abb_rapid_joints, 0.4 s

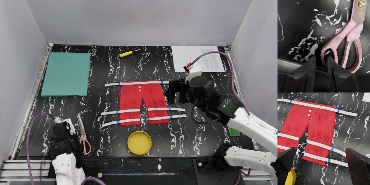R joints 42 58 52 -24 19 21, 269 -128 225, 83 28 -48, 25 -96 -13, 91. L joints 17 34 18 -49 1 2, 119 337 17, 42 11 -90, 26 -96 1, 21. Camera -171 92 945, 52 -7 -85, -10 -100 2
T_ROB_R: MoveAbsJ [41.8,58.4,51.9,-24.4,19.1,21.0], vmax, fine, tool0;
T_ROB_R: g_MoveTo 91.3;
T_ROB_L: MoveAbsJ [17.3,33.7,17.6,-49.5,1.0,1.8], vmax, fine, tool0;
T_ROB_L: g_MoveTo 20.5;

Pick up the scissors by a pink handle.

T_ROB_L: MoveAbsJ [16.4,34.1,15.6,-47.1,0.4,0.1], vmax, fine, tool0;
T_ROB_L: g_MoveTo 17.8;
